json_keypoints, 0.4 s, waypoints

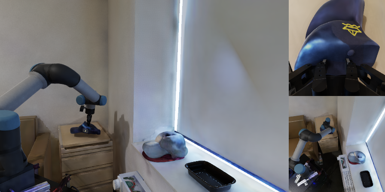R 777 296 85, 1 17 -99, 77 62 11, 32. Camera -384 -817 548, 88 45 -13, 45 -89 2
{"arm": {"points": [775.7, 276.1, 203.8, 757.2, 279.6, 82.4, 797.4, 312.1, 88.4]}}

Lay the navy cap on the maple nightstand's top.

{"arm": {"points": [775.5, 277.2, 190.6, 769.4, 290.7, 71.0, 785.0, 303.3, 73.4]}}
